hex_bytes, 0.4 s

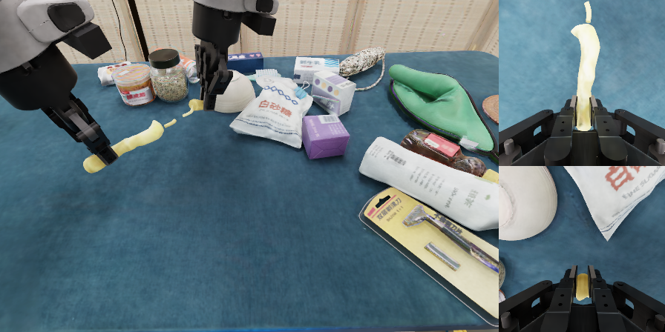R -85 269 438, -23 97 -12, 42 -1 -91, 13. L -224 260 291, 12 98 13, 74 0 -68, 13. Camera 344, -2 72 70, 100 3 0

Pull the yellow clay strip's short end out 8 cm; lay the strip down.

8567FB9278178367F7FFF7C480295680984E804FFC
